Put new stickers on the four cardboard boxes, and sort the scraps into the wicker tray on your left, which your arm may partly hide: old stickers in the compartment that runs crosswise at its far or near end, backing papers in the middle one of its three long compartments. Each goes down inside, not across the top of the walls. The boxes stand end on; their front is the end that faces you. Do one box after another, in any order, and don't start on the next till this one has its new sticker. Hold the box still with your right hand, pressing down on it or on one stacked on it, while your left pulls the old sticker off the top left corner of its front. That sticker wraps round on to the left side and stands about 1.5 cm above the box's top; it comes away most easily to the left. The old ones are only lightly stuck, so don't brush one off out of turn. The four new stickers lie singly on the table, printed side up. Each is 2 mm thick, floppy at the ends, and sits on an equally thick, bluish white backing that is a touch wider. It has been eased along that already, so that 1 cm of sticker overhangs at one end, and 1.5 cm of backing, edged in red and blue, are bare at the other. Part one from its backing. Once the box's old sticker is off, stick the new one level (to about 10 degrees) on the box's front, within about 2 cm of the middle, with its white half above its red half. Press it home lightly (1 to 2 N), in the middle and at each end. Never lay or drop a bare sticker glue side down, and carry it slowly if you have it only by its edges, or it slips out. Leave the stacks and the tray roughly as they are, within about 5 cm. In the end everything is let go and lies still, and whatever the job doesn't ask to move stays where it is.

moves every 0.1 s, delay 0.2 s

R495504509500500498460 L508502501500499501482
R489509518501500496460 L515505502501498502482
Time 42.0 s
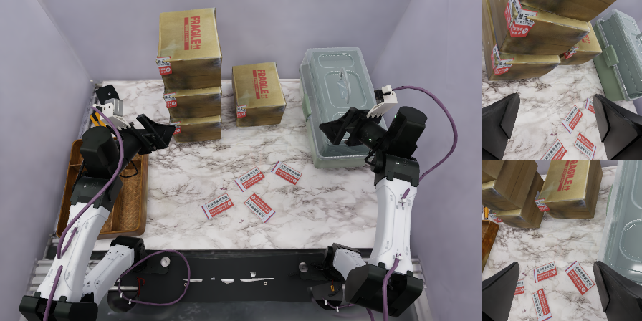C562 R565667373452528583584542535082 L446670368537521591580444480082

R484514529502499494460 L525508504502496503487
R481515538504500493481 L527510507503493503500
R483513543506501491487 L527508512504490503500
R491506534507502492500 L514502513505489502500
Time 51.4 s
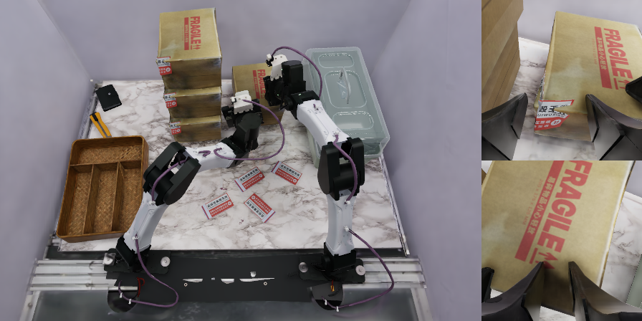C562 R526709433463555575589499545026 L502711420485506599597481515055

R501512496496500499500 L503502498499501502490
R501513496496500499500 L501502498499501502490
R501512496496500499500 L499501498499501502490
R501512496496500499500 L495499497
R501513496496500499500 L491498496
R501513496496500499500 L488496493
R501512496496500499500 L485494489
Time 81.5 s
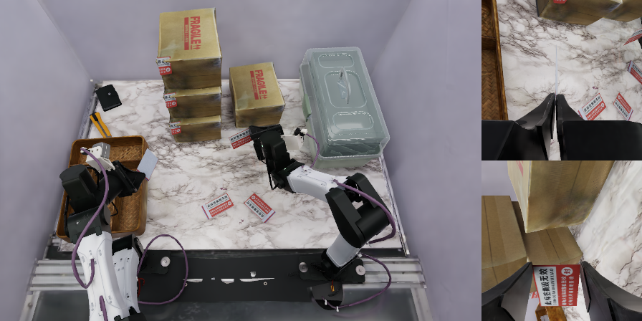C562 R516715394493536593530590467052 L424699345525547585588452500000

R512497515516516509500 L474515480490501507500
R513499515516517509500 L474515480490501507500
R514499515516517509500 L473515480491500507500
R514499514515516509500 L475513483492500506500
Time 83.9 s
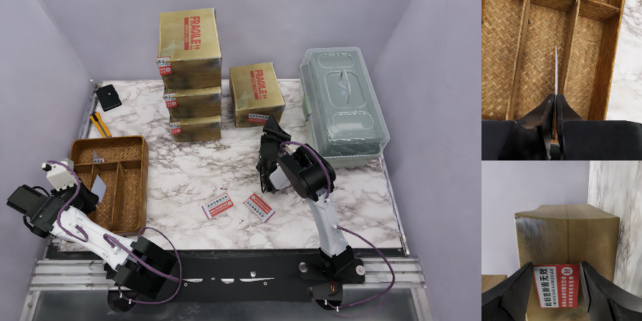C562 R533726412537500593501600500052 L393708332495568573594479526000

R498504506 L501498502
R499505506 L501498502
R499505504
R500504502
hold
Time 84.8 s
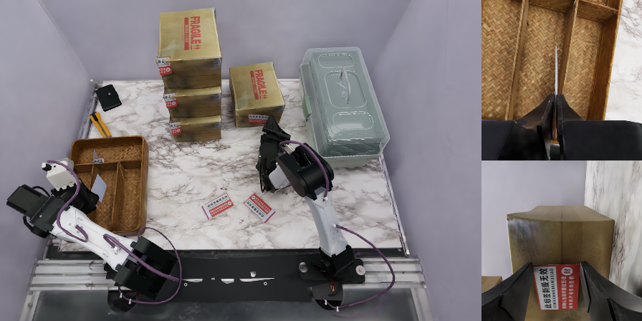C562 R533727414538500593502600499052 L393708333496567574594479525000

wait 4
L499507500
L499514499
R500500501 L498529499500500502500
R500500502 L500544498
R500500502 L500546498
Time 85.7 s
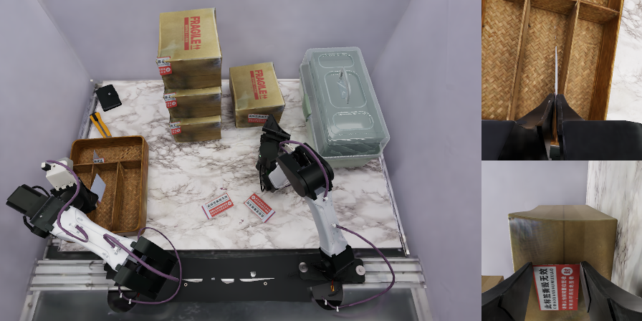C562 R533727414538499593502600500052 L392710333495567574595479525000

R500501502 L497539499
R499502502 L495524501500500504520
R499502502 L496515500500500503520
R499502501 L497502499499500502517
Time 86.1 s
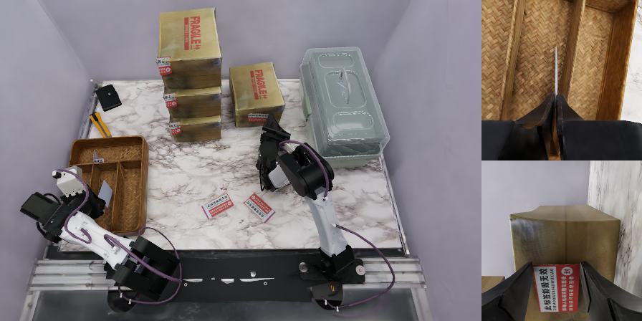C562 R533726415538499593501600501052 L393721333495567574594479525002

R500503500 L499494498
R500503500 L512488505500501501480
R500503500 L524483512502503501480
R500503500 L523490510501502500489
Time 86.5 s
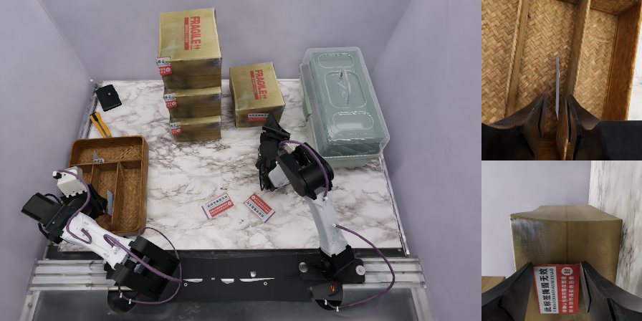C562 R533726415538498593501600501052 L392719334494566575595480525011

R500503500 L525497511501501500500
R500503500 L525507513500499498500
R500503500 L530512518501499499500
R500502500 L521514513
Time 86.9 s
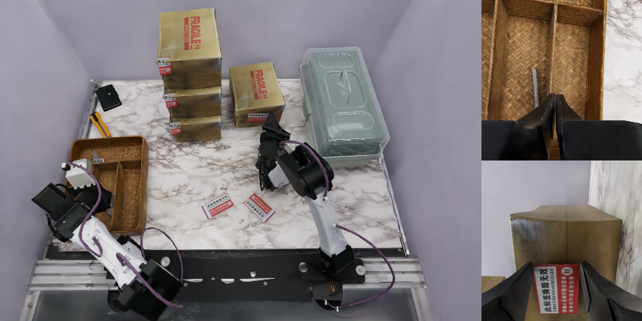C562 R533726415538499593501600501052 L402714339500561580597481514000

L516513514501494500500
L514511518502493501500
L522512523503496502500
L514510518503495502500
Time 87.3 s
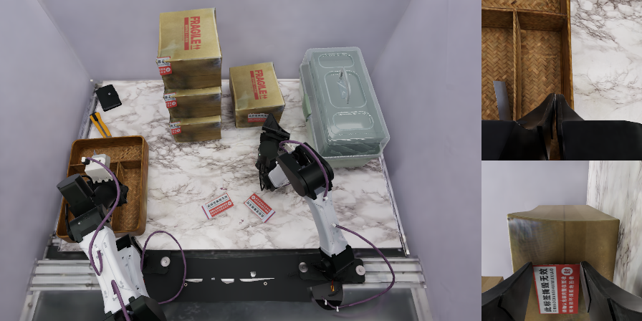C562 R533727415538499593502600500052 L414715344507558581598479506000

L510508521505492503500
L510507523506491504500
L520508527507494504500
L513507523505494503500
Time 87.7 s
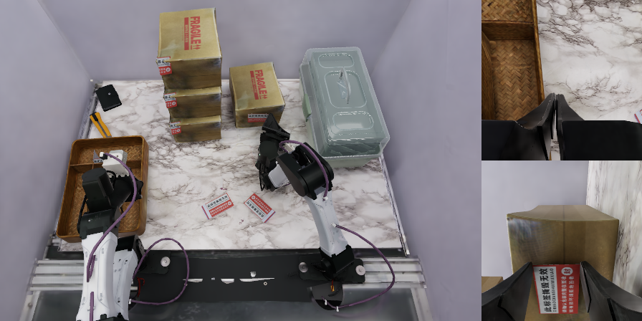C562 R533727415538499593502600500052 L424717349512555583598479500000

L509507525506491503500
L510505528507491503500
L521506530509495504500
L515505524508495503500
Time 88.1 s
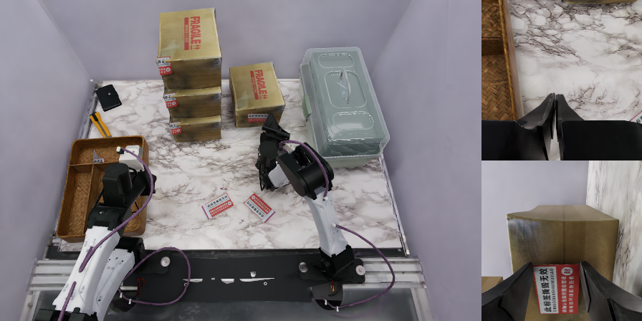C562 R533727415538499593502600500052 L433718355515553584598480495000

L513503526509494503500
L515500528511494503500
L523498531512496503500
L518500525510497502500
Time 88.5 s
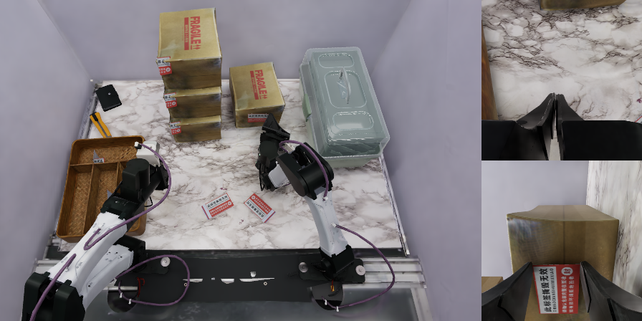C562 R533727415538499593502600500052 L442720361518550585598482490000

L517496526511496502500
L519489530513496500500
L527488534514498500500
L521488529512497500500
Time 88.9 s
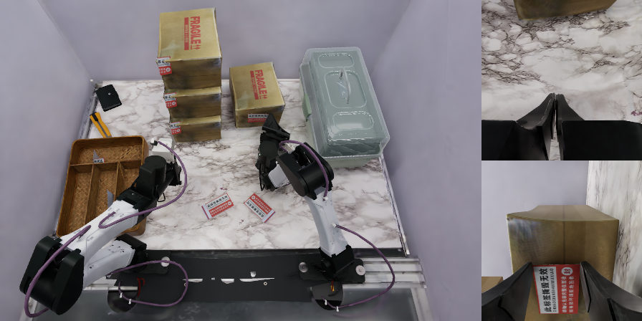C562 R533727415538499593502600500052 L451724367520548585598485485000

L521486529513497500500
L524481531515498500500
L531483535515499500500
L522488528512498501500
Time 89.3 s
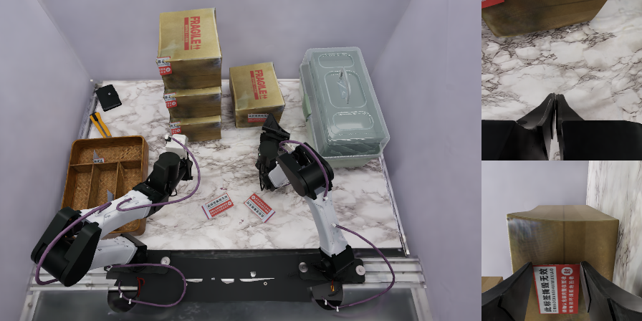C562 R533727415538499593502600500052 L461725373524544586597485481000

L521488527512498501500
L522487528513499502500
L530488532514500502500
L521490525512499503500
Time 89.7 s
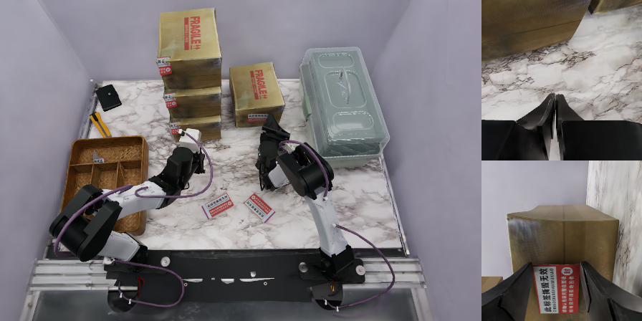C562 R533727415538499593502600500052 L471725380528539588596486476000

L521490525512499503500
L522488526512499502500
L530489531513500502500
L522493524511500502500
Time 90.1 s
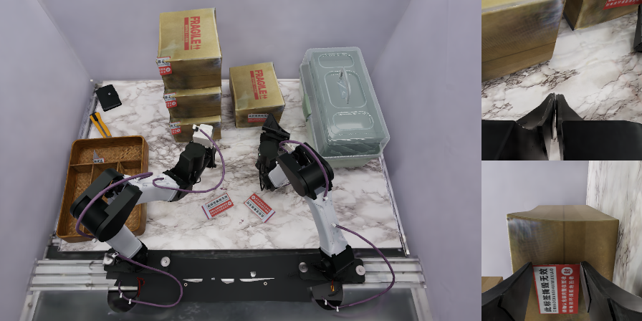C562 R533727415538499593502600500052 L480725387532534589595488470000

L521494523510500503500
L523493524511500503500
L532491529512501502500
L524494521510501503500
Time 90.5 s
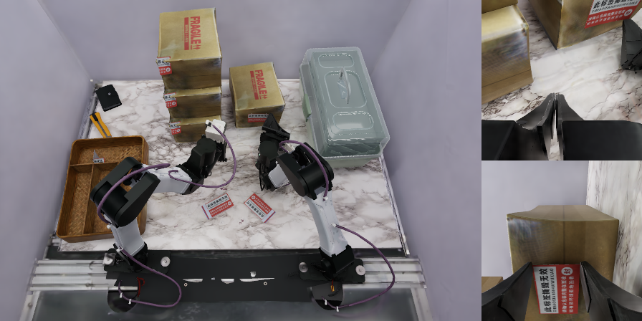C562 R533727415538499593502600500052 L490725394536529589593491466000

L523496520509501503500
L523495521509501503500
L528494524510502502500
L525497520509501503500
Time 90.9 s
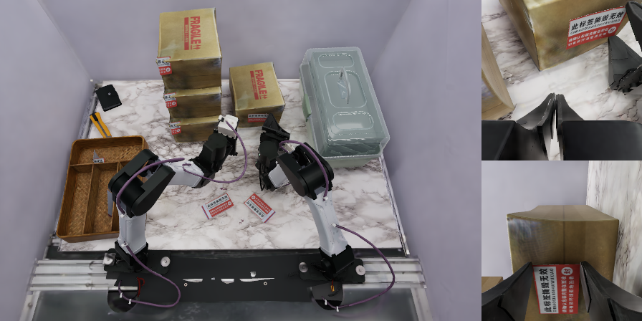C562 R533727415538499593502600500052 L499725401539523589592494462000

L518499516507501503500
L513497516507500503500
L510495516506500502500
L507496514506500502500
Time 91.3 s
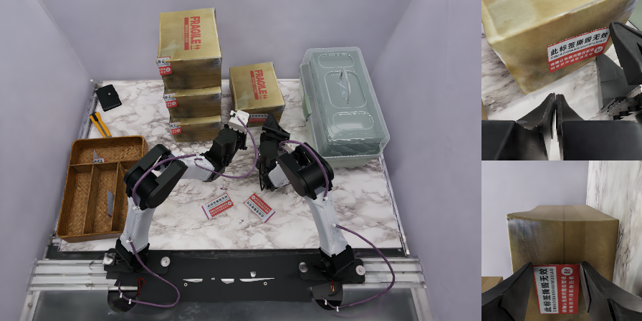C562 R533727415538499593502600500052 L507726406542520589591496458000

L504498511505499502500
L502500510504499502500
L500500508504498502500
L498499510504498502500
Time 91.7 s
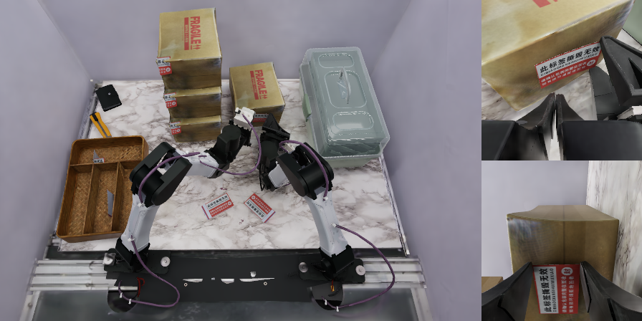C562 R533727415538499593502600500052 L511726409544518588590497456000

L496499511503497502500
L496498513503497502500
L495499510503497502500
L493502508502497503500
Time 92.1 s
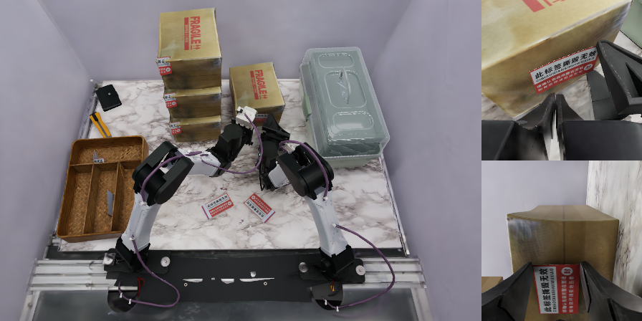C562 R533727415538499593502600500052 L513725411545516588589497455000

L491505506501497503500
L490505506501496503500
L490505506502496503500
L490505506502496503500
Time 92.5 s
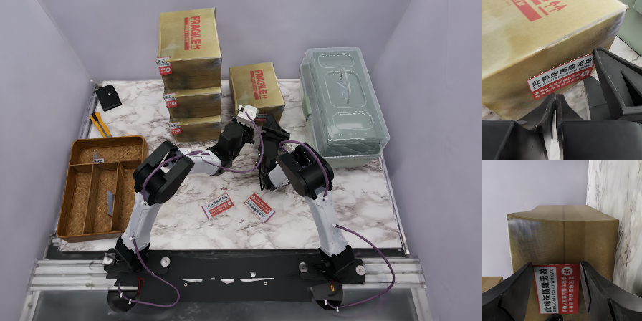C562 R533727415538499593502600500052 L513724411546515588589497454000

L491504506501496503500
L493501504501497502500
L495497503502497501500
L497497501
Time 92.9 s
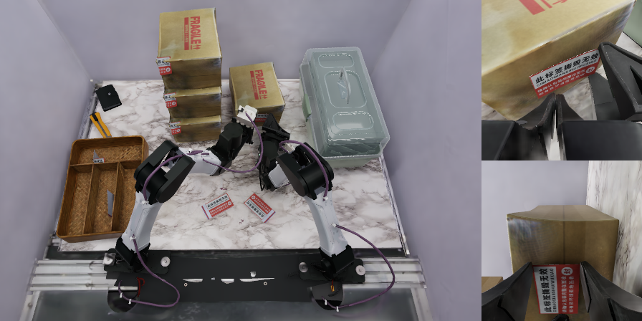C562 R533727415538499593502600500052 L512726412545517588589500455000

L498497501
L500497500
hold
hold
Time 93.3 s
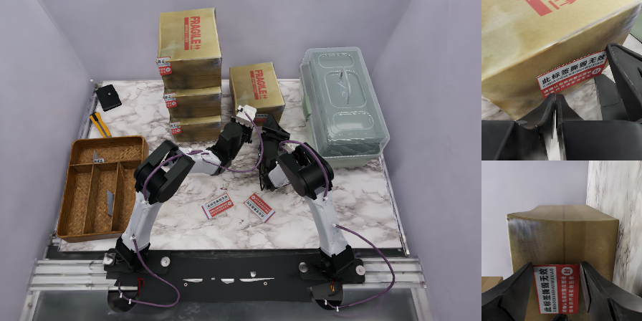C562 R533727415538499593502600500052 L511726413542516589590501457000

L502499499
L502500498
L502500499
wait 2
L500500501
L500500503
L500500505
L500500508
L500500509
L499502509
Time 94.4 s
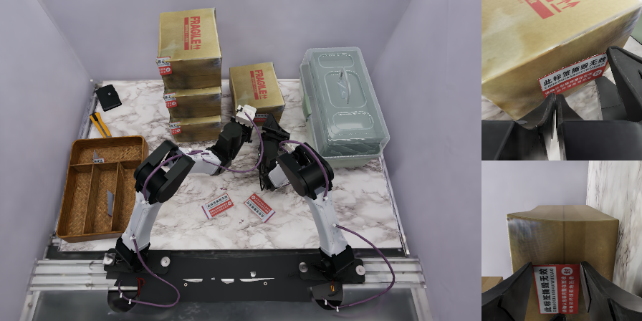C562 R533727415538499593502600500052 L511725413542515589590501457000

L498504508
L498505506
L499505504
L499506503
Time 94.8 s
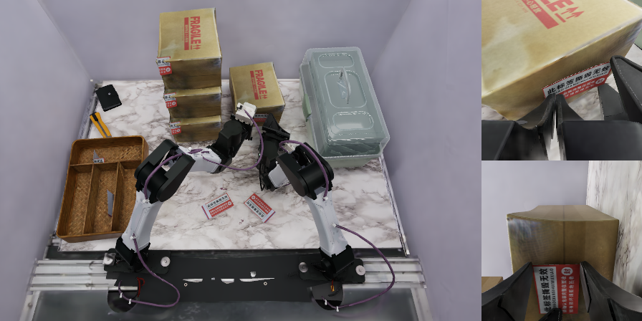C562 R533727415538499593502600500052 L511724415541513590591501458000

L500505503
L499505502
L499505501
L499505501
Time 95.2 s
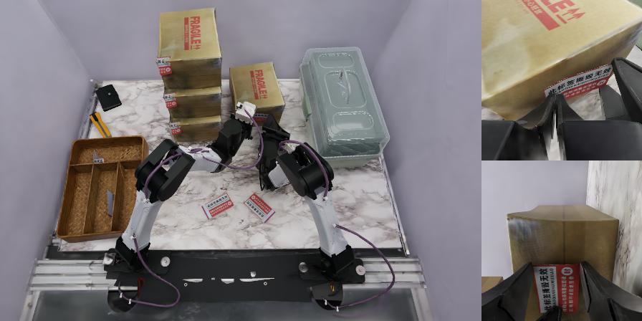C562 R533727415538499593502600500052 L511724416542514590591500458000

L499505501
L499504500
L498503500
L498503500
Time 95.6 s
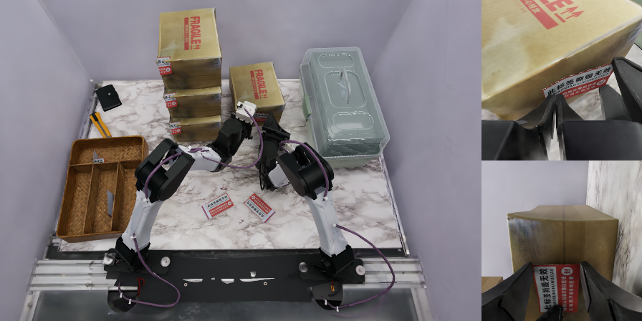C562 R533727415538499593502600500052 L511724416543515589590501457000

hold
hold
hold
hold
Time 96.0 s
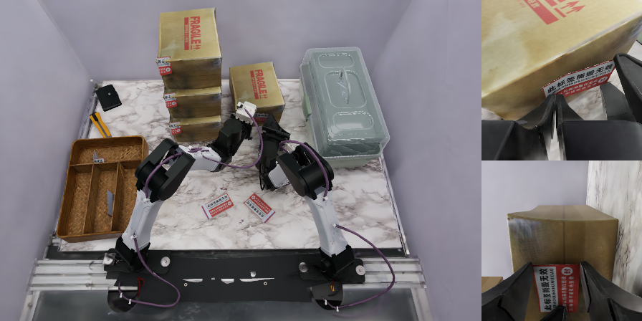C562 R533727415538499593502600500052 L511725416543516589590501457000

R500500500500500500518
R500500500500500500518
R500500500500500500515
hold
hold
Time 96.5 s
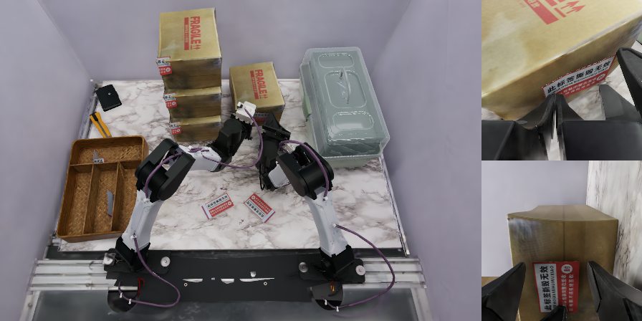C562 R533727415538499593502600500069 L511725416543516589590501457000

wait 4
R500500495
R501500490
R502499479
R501494471
R497476469501497500460
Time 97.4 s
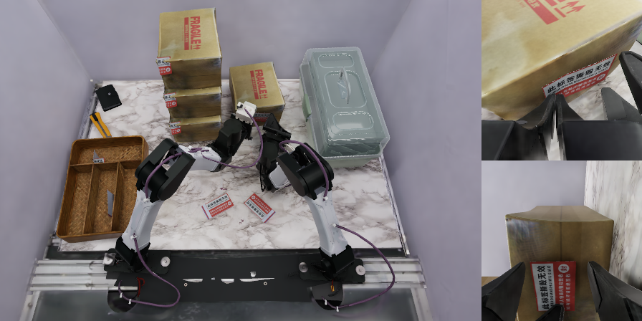C562 R534729413538501593503600498069 L511725416543516589590501457000

R490460469501495498460
R488452474502495498468
R487449477501494496494
R486456478498493493500
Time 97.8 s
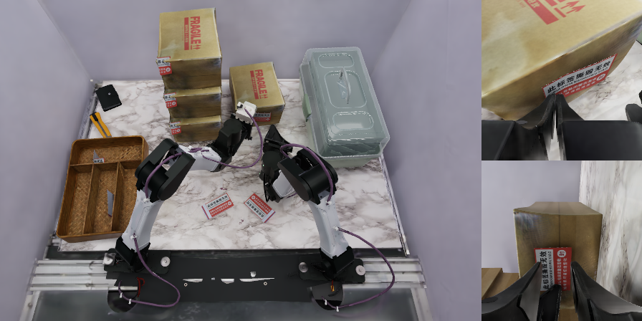C562 R534722403534500594503600499029 L511725416543516589590501457000

R486463477494492490500
R487475483494493490500
R486475483494492489500
R485478483492490486500
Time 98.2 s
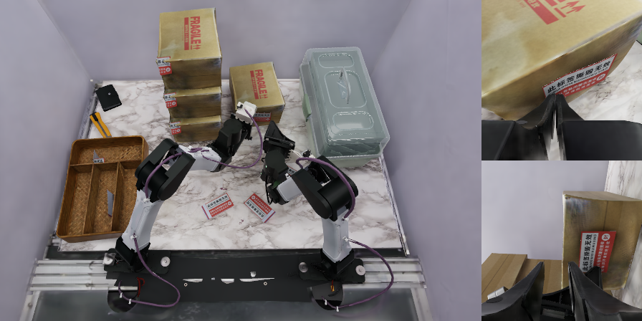C562 R531707397529498596505600501026 L511725416543515589590501457000

R483475479491489484500
R485477483493490487500
R484476483493490485500
R484481484491489482500
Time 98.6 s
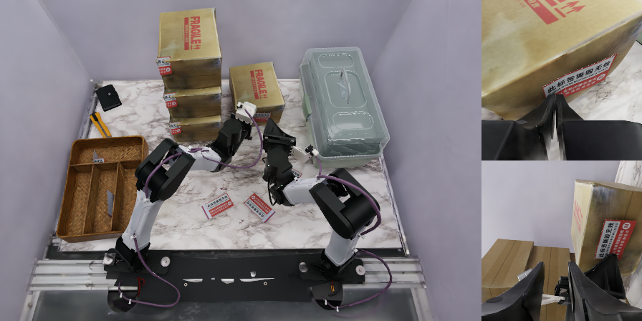C562 R528695392521498598512599500026 L511725416543515589590501457000

R483481484490488480500
R482469484492486478500
R481462487492485475500
R481464492492484472500
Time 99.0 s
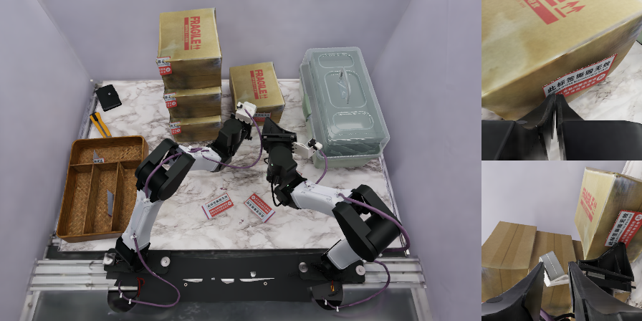C562 R526688388512501599525597496026 L511725416543515589590501457000

R482469495492484470500
R485481500491485468500
R488489504491485467500
R494494510492486467500
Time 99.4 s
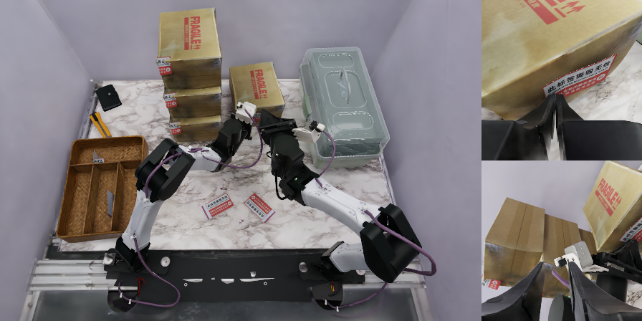C562 R521675387499504600545589497026 L511725416543515589590501457000

R498495514493487467500
R499500519494487468500
R497506523494487468500
R498514528494486468500
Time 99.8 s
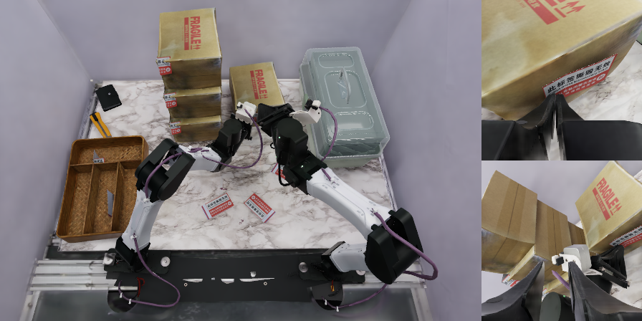C562 R520671391490510599567574500026 L511725416543515589590501457000

R500516530494486468500
R502516534496485469500
R504516537497485470500
R504518538498484472500
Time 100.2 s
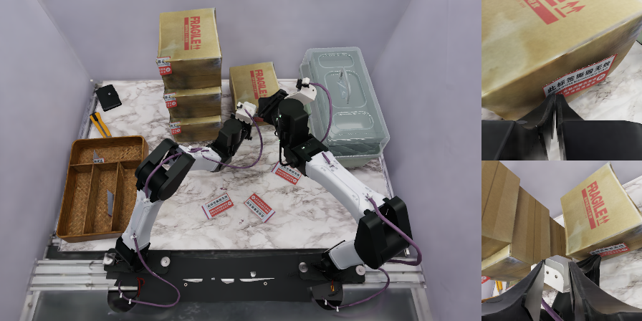C562 R521676401483521596585553504026 L511725416543515589590501457000

R504519538499484473500
R502514530500486479500
R502512530501486481500
R503512531501486482500
